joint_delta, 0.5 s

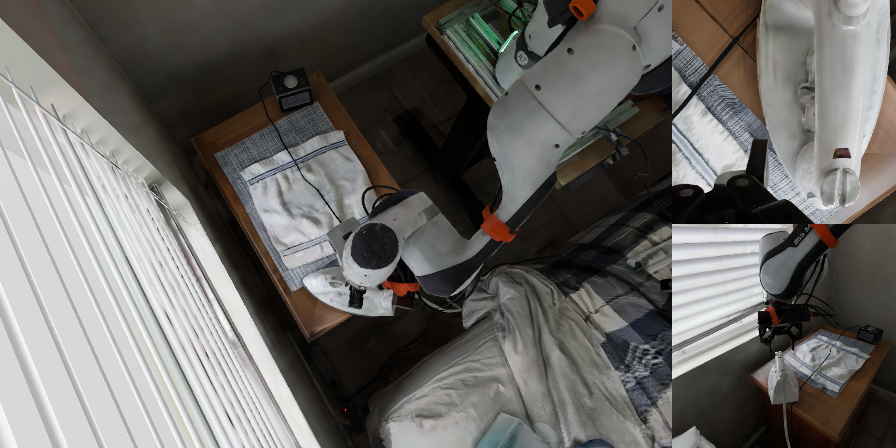R joints 43 44 -28 -95 26 133 49, 650 214 179, 1 0 -100, 70 72 1, 73. Camera 766 300 1144, -14 -22 -97, -84 54 0

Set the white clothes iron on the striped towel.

R497513503521501486504501
